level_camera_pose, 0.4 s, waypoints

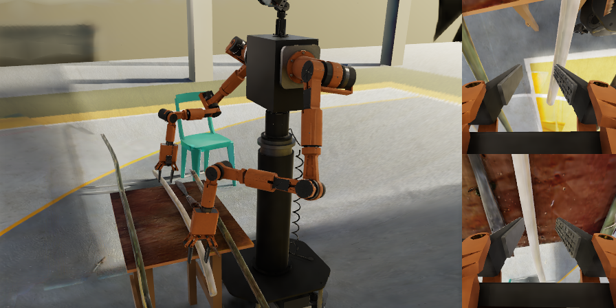R -332 847 1934, -15 99 -6, -94 -16 -29, 51. L -117 845 1243, -18 98 -5, 94 18 30, 51. Base. Camera 911, 0 34 94, 100 0 0
R417712733485599494406484471051 L471711561482598495594518530051 B500500500

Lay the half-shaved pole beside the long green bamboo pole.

R455712728491600498405490471053 L505711563490600498595510529053
